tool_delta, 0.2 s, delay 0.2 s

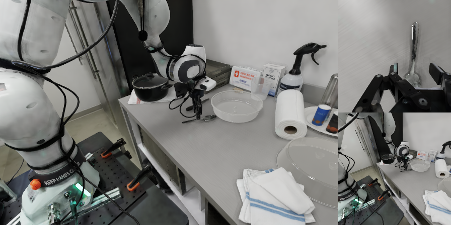R 84 498 706, -1 100 -1, -6 1 100, 58. Camera 540, -7 55 83, 99 12 0

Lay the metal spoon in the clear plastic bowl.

R496503527499499501499
